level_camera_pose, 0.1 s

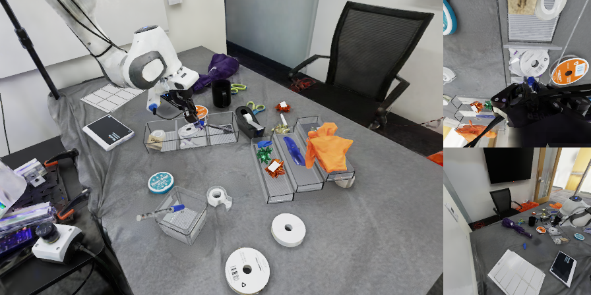R -120 543 732, 28 96 3, -13 0 99, 17. Camera 611, -4 67 74, 100 6 0
R470636433528596503487500599017

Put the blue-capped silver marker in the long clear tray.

R470635433528596503487500599000
